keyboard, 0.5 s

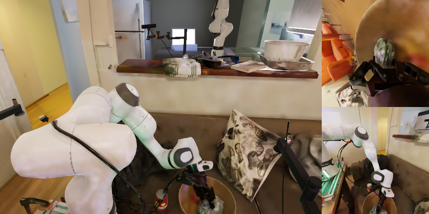R 234 836 600, 32 78 -53, -38 62 69, 58. Camera 1072, 0 44 90, 100 0 0

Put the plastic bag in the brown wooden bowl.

> a10 r33 w17 i6 j3 z26
